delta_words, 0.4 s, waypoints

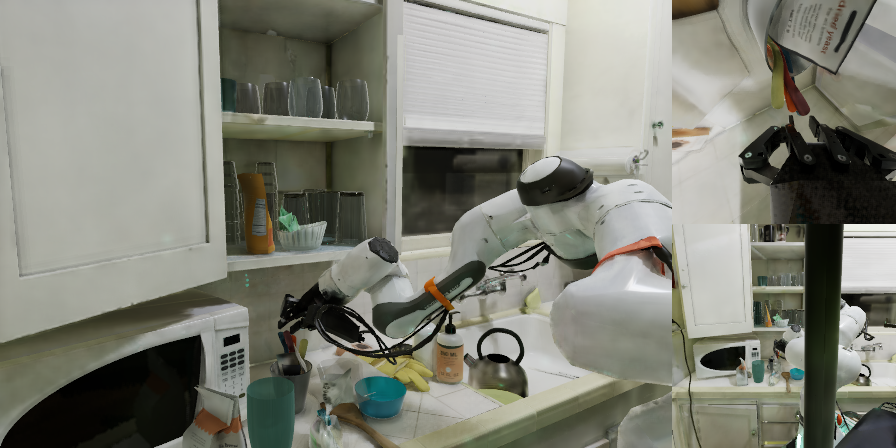R -122 356 1033, -66 63 42, -75 -52 -41, 33. Camera 523, 0 10 100, 100 1 0

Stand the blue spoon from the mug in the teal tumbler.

R left 14 down 14 away 4 ccw 1 tipleft 1 close 1
